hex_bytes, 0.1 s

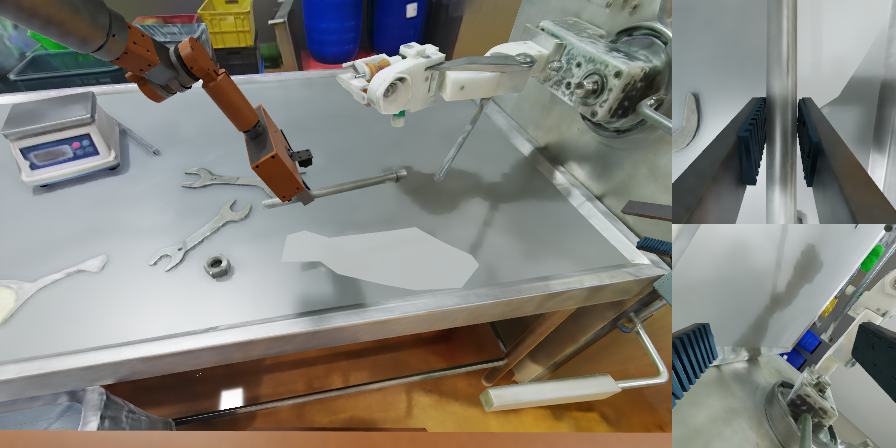R 504 389 356, -37 49 79, -65 -74 15, 88. L -63 415 473, 40 91 12, 30 -1 -95, 19. Base. Camera 567, 0 73 68, 100 0 0

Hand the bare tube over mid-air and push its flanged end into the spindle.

80080080080080080000086E89E716858802727FFF800800800
